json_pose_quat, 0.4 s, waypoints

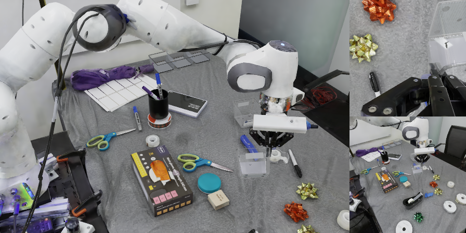R 696 -293 166, 1 -9 -100, -78 62 -6, 4. Camera 113 -830 882, 35 71 -61, 90 -45 -1
{"arm": {"position": [0.696, -0.293, 0.166], "rotation": [0.016, 0.431, -0.901, 0.044], "gripper": 0.004}}

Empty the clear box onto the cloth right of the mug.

{"arm": {"position": [0.730, -0.270, 0.150], "rotation": [-0.124, 0.363, -0.921, -0.066], "gripper": 0.000}}
